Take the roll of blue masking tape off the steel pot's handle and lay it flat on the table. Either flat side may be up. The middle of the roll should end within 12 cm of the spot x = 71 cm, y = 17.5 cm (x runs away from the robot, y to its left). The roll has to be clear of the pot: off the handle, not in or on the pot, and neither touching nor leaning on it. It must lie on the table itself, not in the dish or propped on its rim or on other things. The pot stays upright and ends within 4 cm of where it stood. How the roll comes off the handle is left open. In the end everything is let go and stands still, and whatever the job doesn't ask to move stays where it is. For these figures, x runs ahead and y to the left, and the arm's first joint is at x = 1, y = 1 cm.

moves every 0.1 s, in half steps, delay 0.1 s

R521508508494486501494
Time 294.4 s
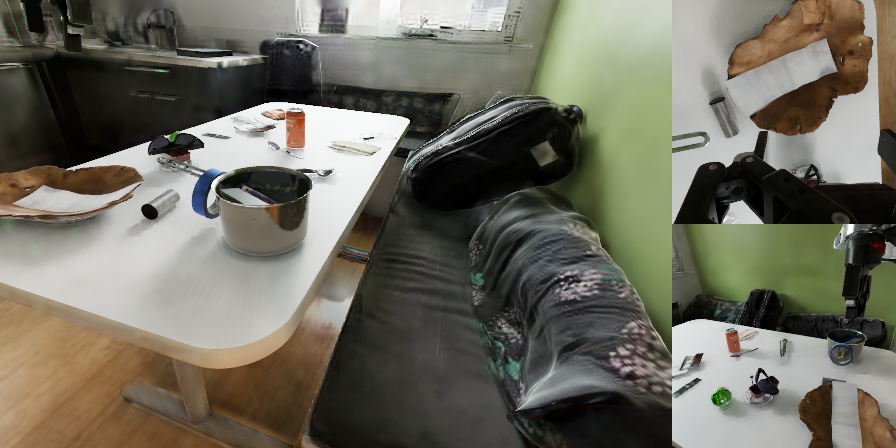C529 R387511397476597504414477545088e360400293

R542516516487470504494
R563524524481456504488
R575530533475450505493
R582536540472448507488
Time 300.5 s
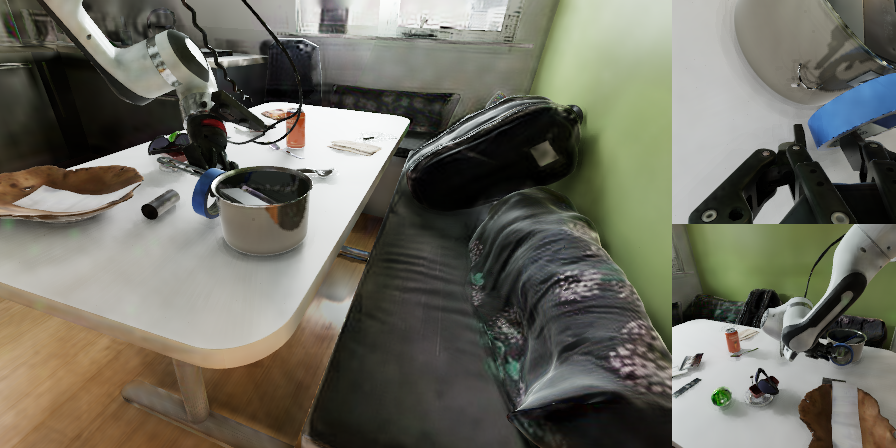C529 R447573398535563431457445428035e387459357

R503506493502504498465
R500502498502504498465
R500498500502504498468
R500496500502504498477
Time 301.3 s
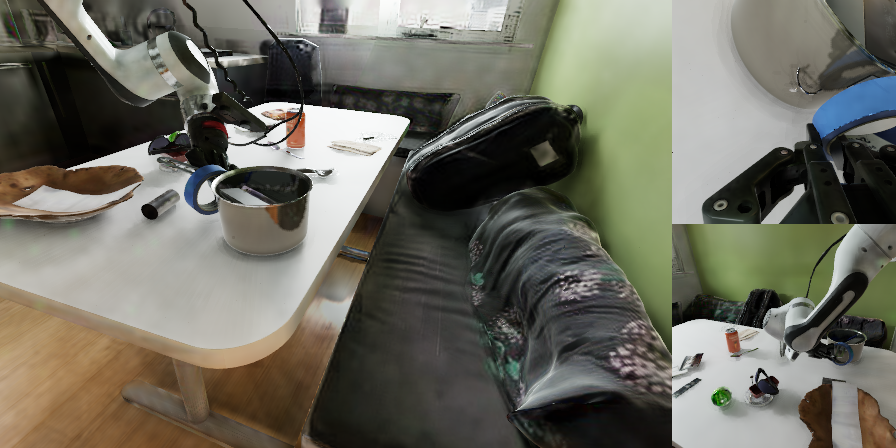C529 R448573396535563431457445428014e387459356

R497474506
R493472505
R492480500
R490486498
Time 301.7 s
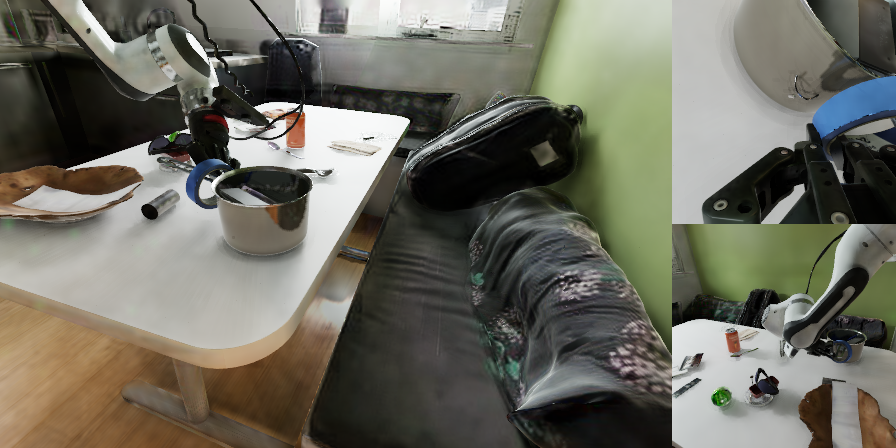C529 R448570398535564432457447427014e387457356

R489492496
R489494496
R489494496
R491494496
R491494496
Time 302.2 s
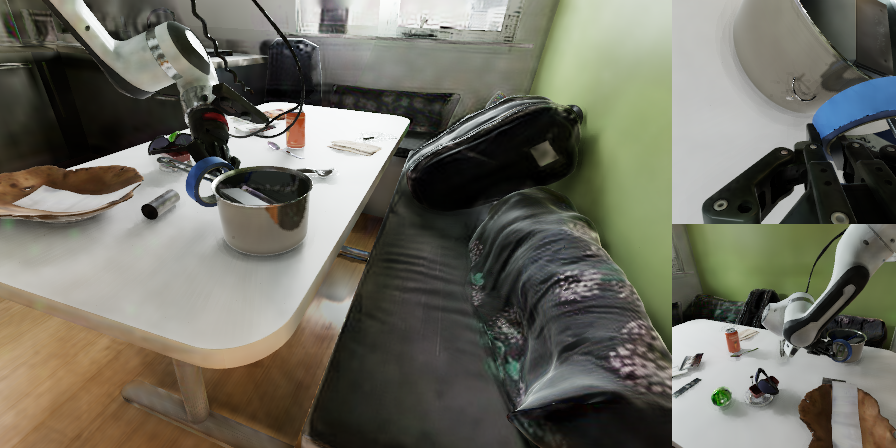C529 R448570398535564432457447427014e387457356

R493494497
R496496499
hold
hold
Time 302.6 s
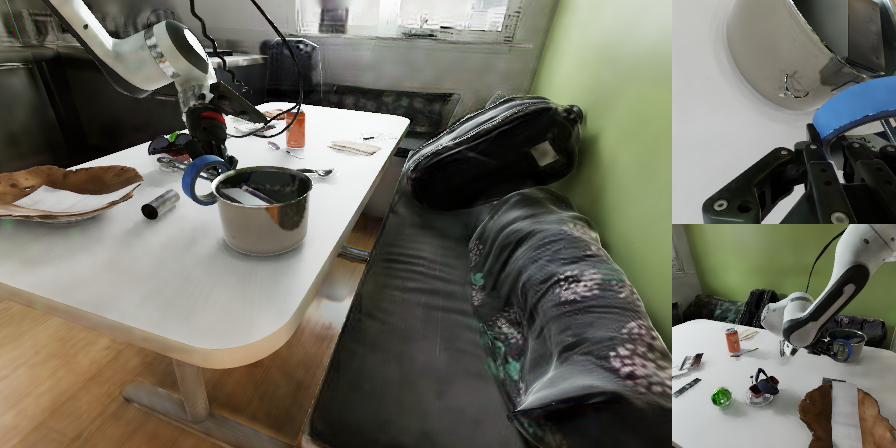C529 R447569397535563431456446428014e387456356

hold
hold
hold
R499502504
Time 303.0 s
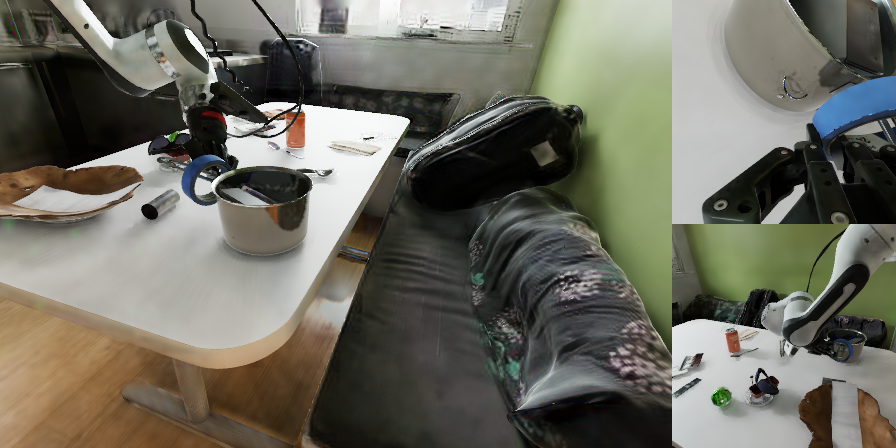C529 R447569397534564431456446428014e387456355

R499502504
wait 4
R478492506
R457482512
R431476521
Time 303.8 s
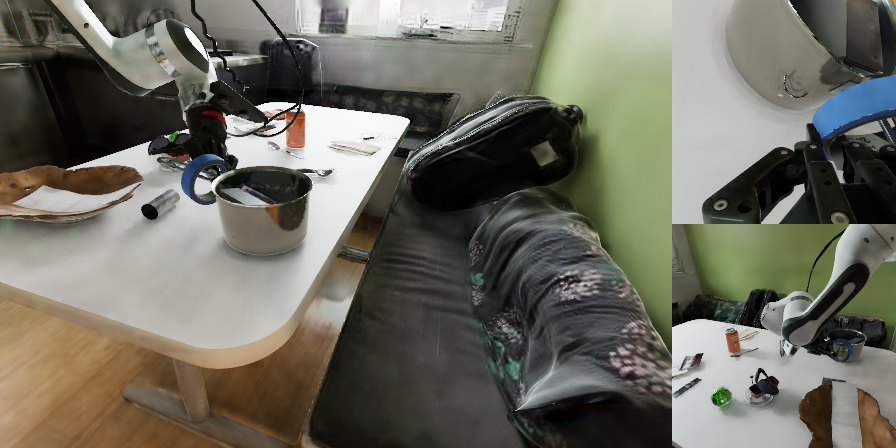C529 R446569398534564431456446428014e387456355

R413470526
R424472522
R421472521
R419474519
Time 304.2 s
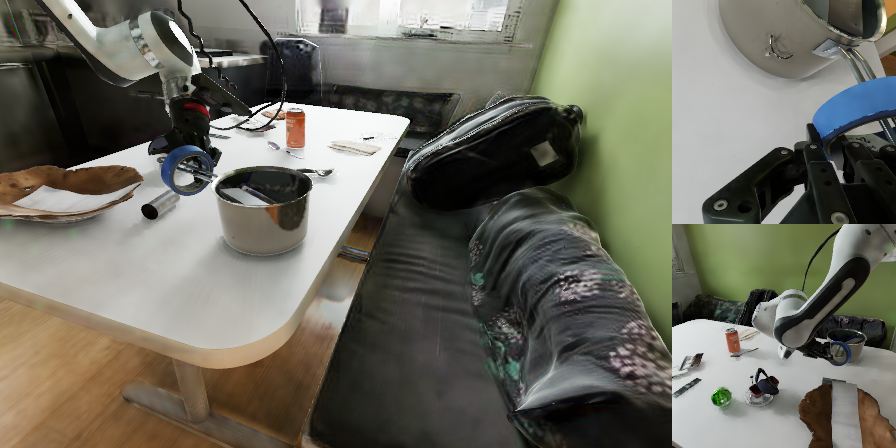C529 R435566402534564431456446428014e383455356

R430478513
R426478516
R421476519
R431480517
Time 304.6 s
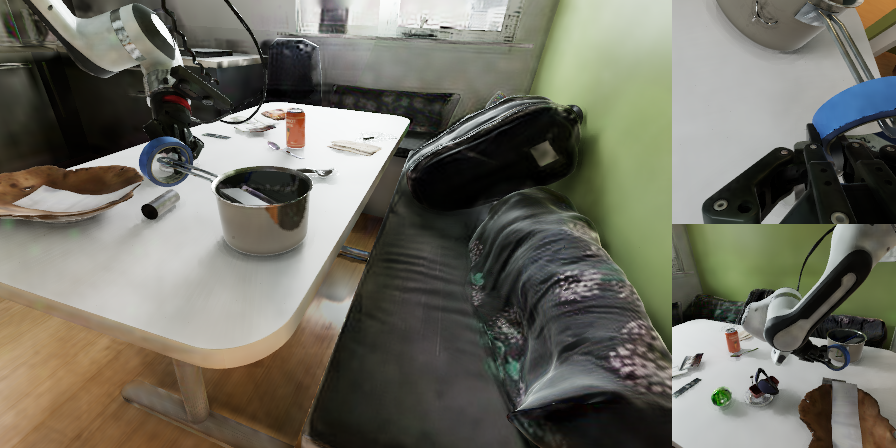C529 R424563405534564431456446428014e379454357

R434474528505500505490
R436472537512502512490
R454464550522504525490
R474458560530504532490
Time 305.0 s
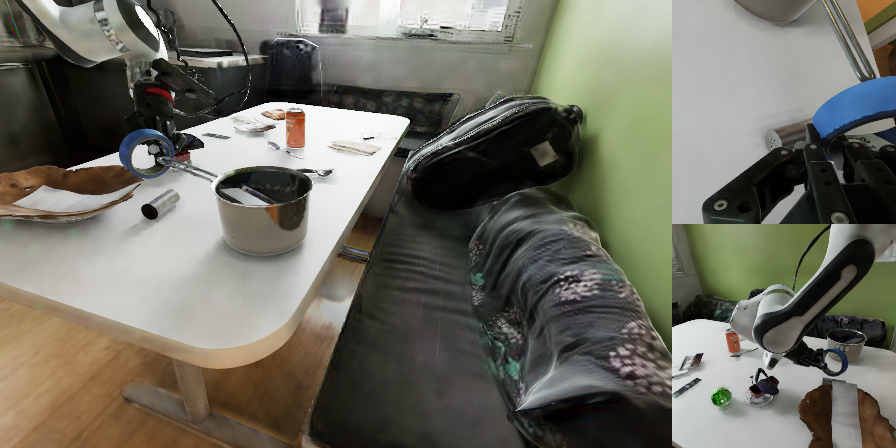C529 R414561410531567433457447427014e376452357

R504462566535504539490
R528470566540504544490
R543484563542504545490
R547496560542504545490
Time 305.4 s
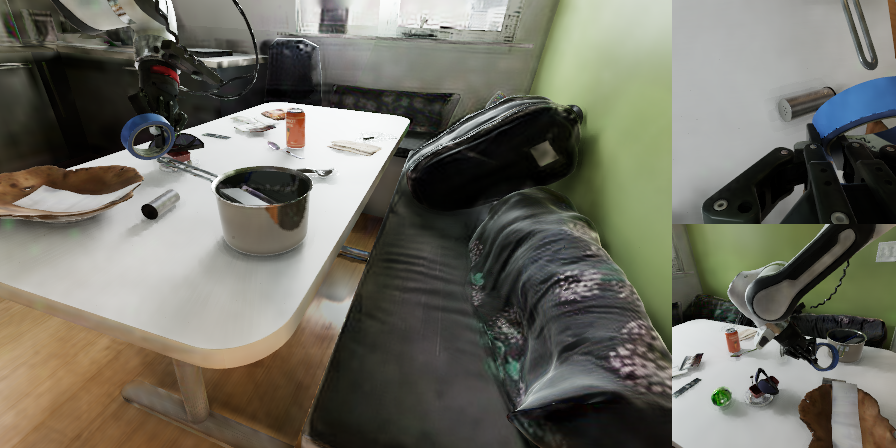C529 R413555419516581443463451421014e381448354

R548508558542502545490
R544516557542502545490
R540524557543500543490
R540534557543502543490
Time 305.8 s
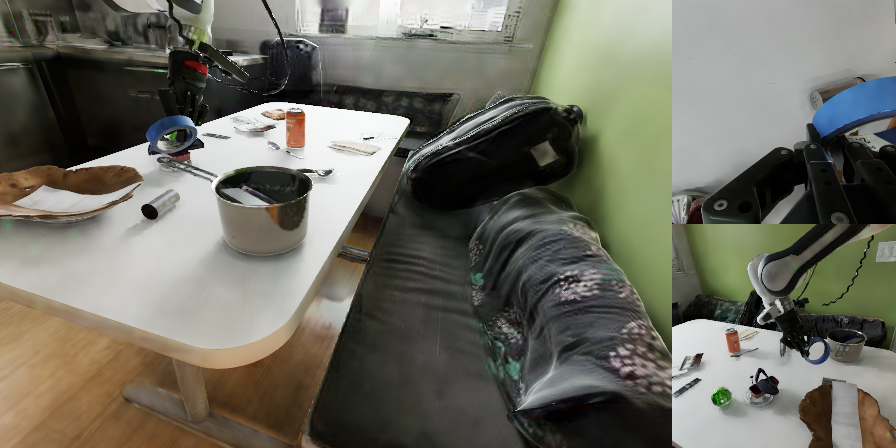C529 R421554426494591460470460413014e391446349

R536546558543502543490
R534556557543502543490
R530564555543502543490
R526566554543502541490
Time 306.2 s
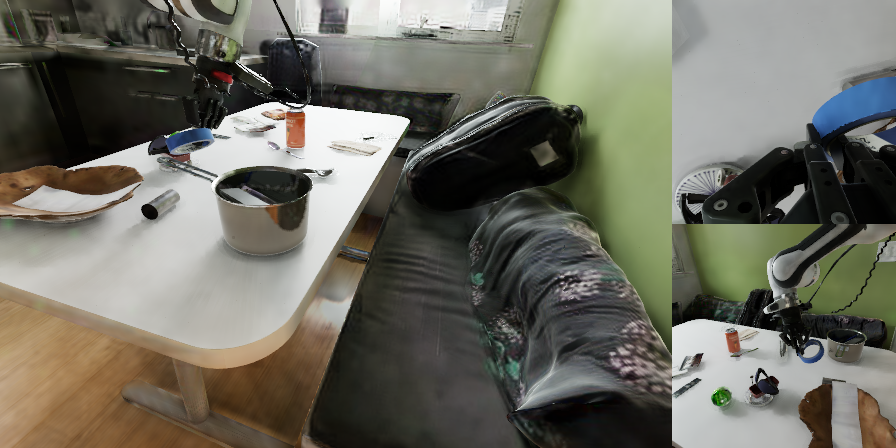C529 R426558431473594478475471408014e400450345

R523570551545504541490
R519570550545504541490
R516572546543504539490
R514574541542504537490
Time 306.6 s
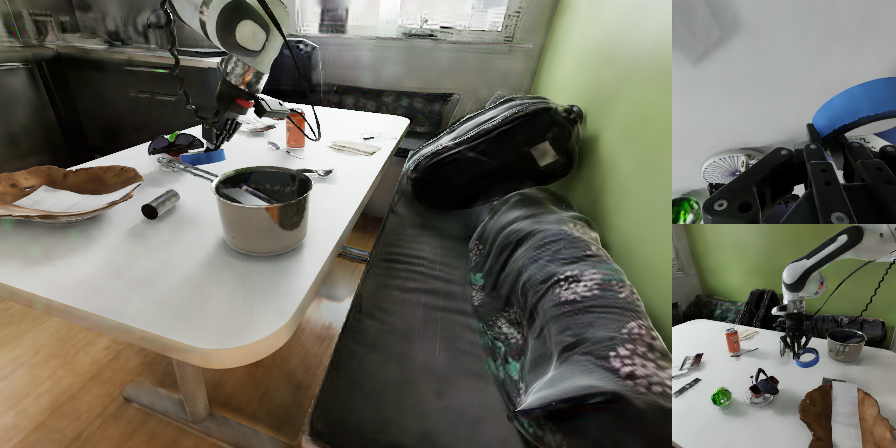C529 R429566436452588496477483404014e409459342

R511576537532504524490
R510578534522502512490
R504568531513500505490
R498556532508500500490
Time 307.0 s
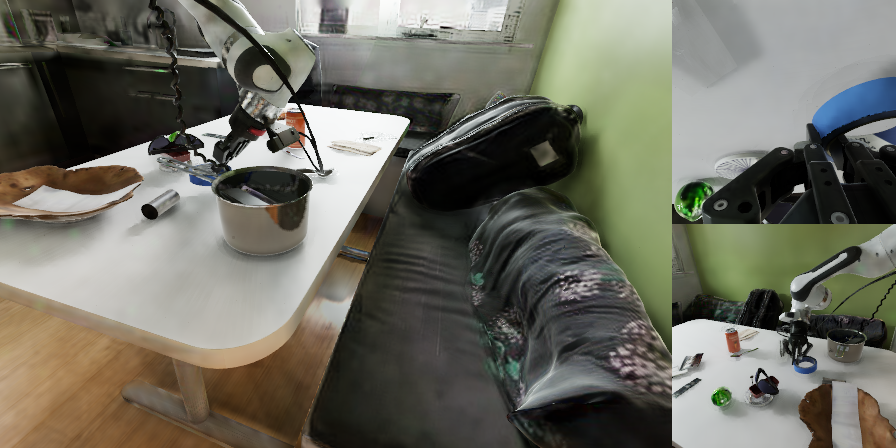C529 R431575438441580508476492403014e415470340

R499540528507500497490
R500528522505498495490
R499520518505498495517
R499516516505498495517
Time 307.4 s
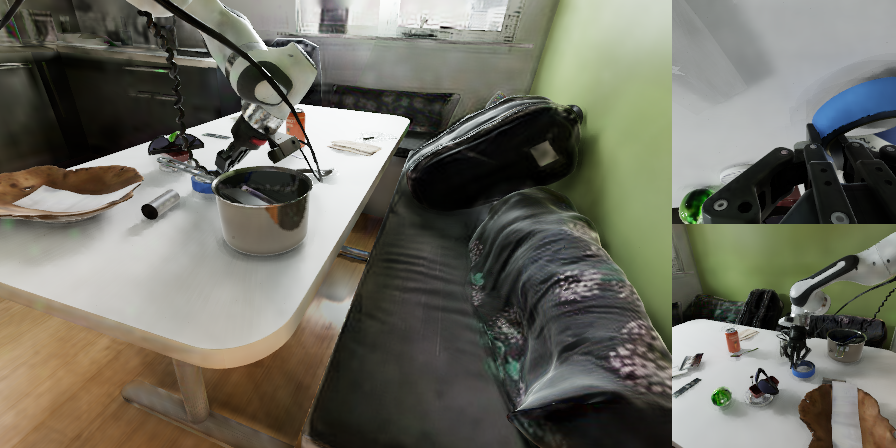C529 R431579439440579510476493403014e415475341

R499516514505498495517
R498518512505498495509
R498518512
R498516508
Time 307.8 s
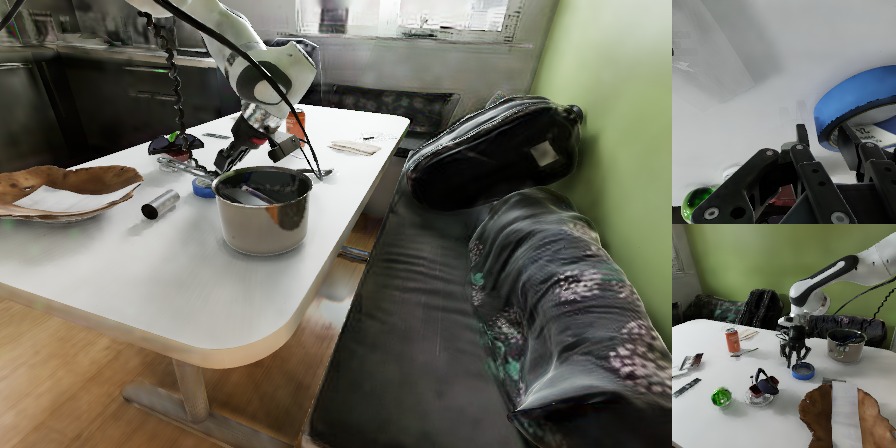C529 R431579441440580511476495403031e415475341

R500512502
R504506499
R505500497
R505498497
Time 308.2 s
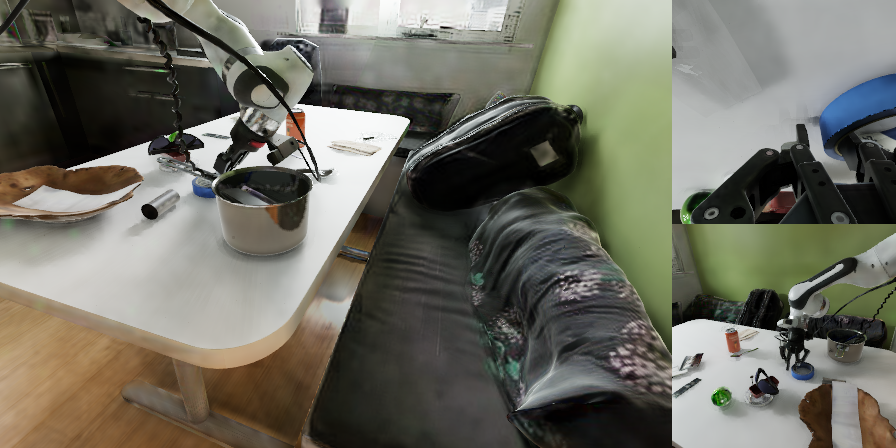C529 R430581442441580511476496403031e414476342

R502496498
R507478497
R509462498
R517428495498498502514
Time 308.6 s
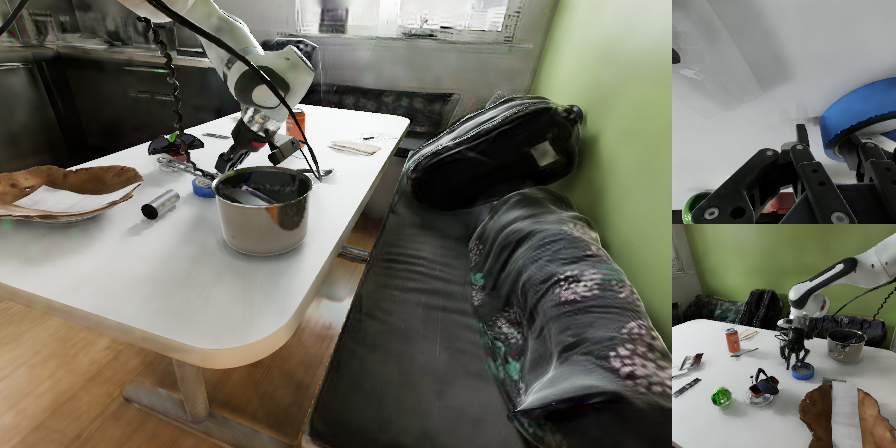C529 R431581442442580512476497403031e414476342

R523400488498498502514
R526376483495498503540
R529364477495498503538
R523380474493500505540
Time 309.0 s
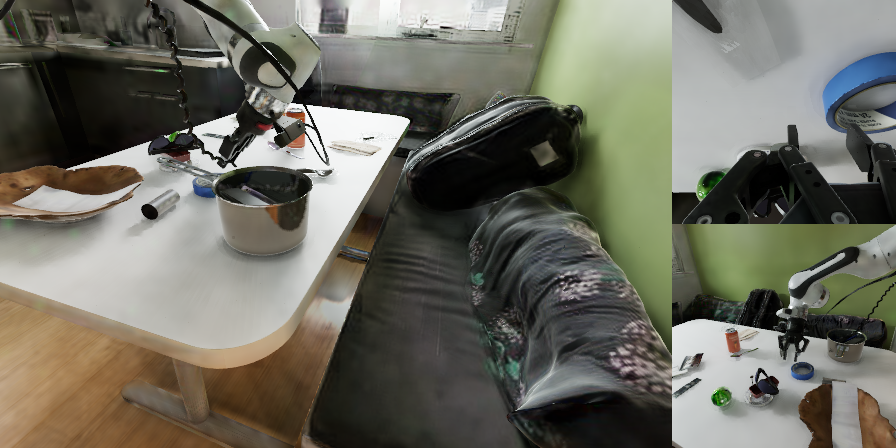C529 R435569444443581513476499403048e414472341

R516400472493500505537
R505438474491500504528
R496468477491500504519
R492486478493502507510
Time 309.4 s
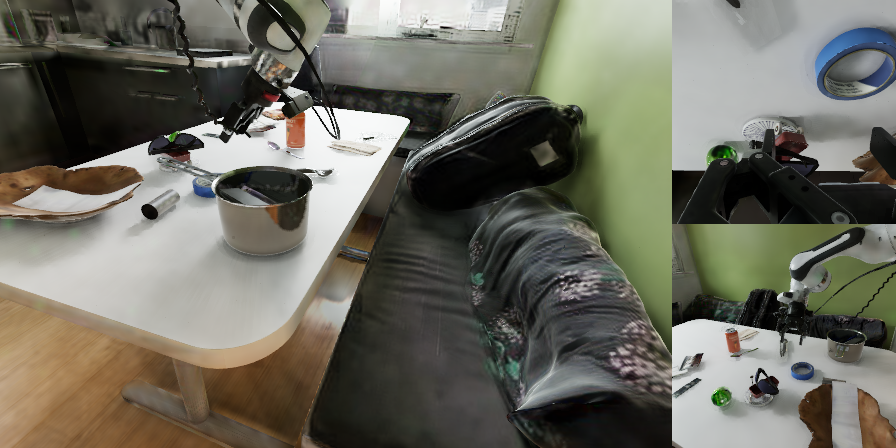C529 R439556443443581513477500403083e414465339

R490494480493502507500
R492494480493502507500
R492494480493502505500
R493494482495502505500
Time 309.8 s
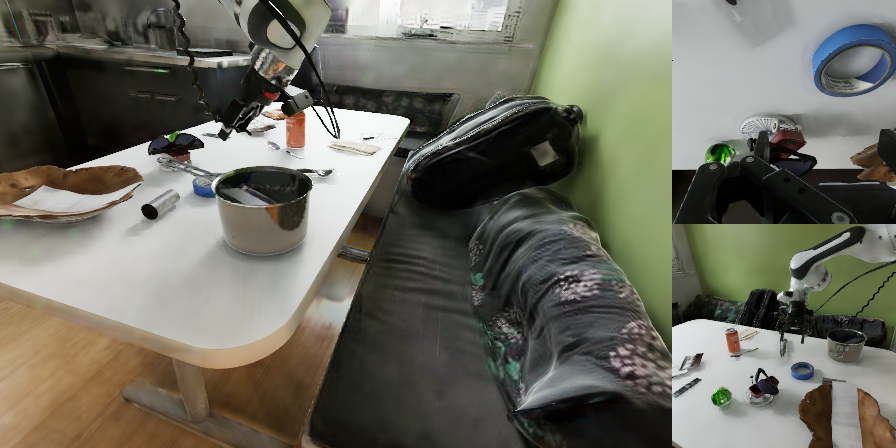C529 R439555442442581512477498403088e414465339

R494494487
R494494491
R493494495
R494494499
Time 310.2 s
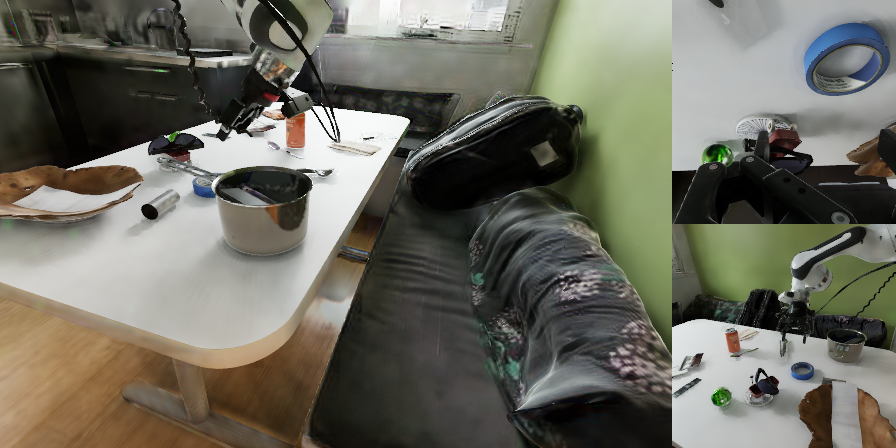C529 R438555440441580511476496403088e415465339

R496494499
hold
hold
hold
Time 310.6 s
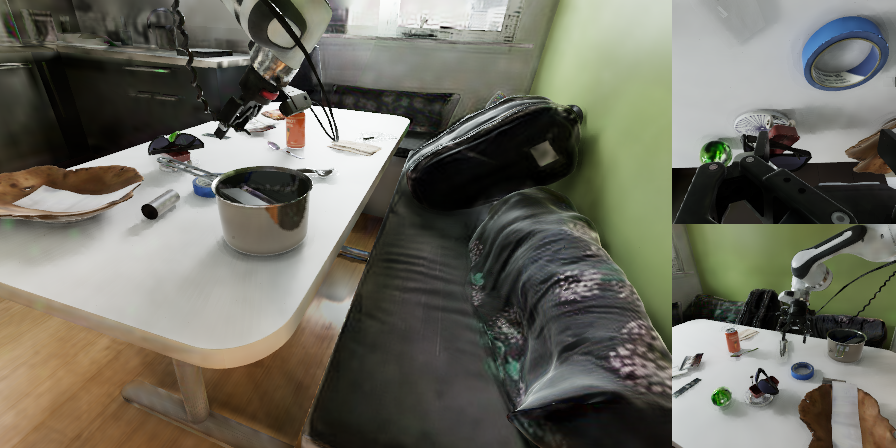C529 R437554440440580511476496403088e415464338

R504504501
R504504501
R504504503
R504504503
R504504503
R504504503
R504504503
R504504503
R504504503
R504504503
R504504503
R504504503
R502504502
R502504502
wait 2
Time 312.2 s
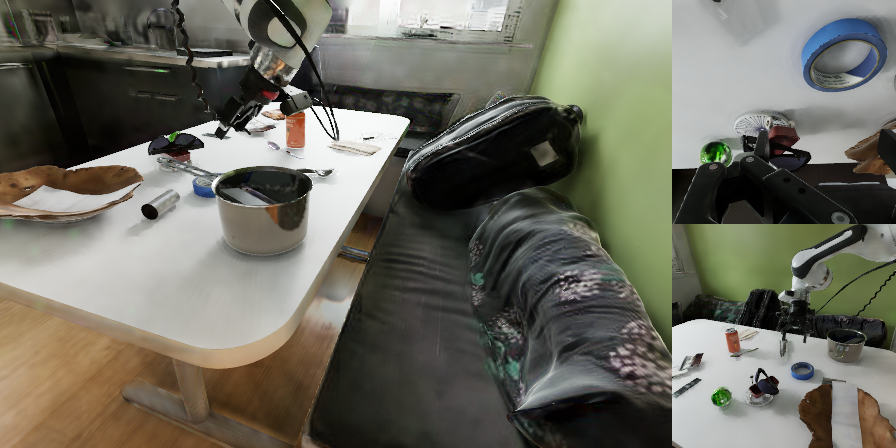C529 R438554440441580511476496403088e415464338

hold
hold
hold
hold
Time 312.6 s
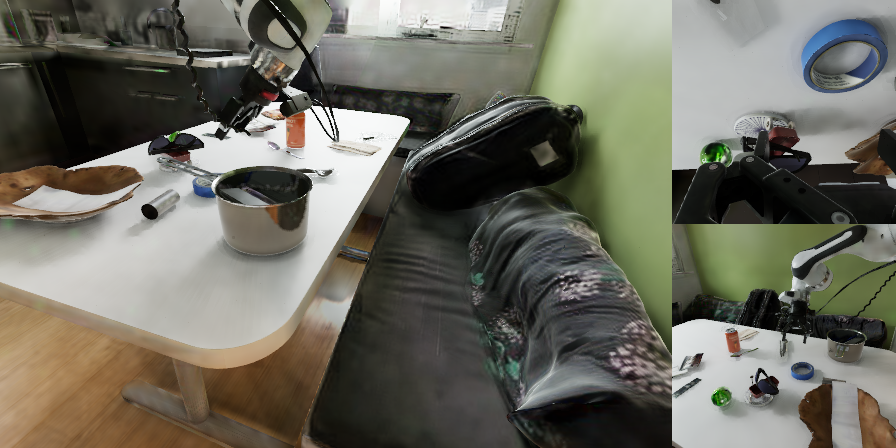C529 R438555440441580511476496403088e415464338

done
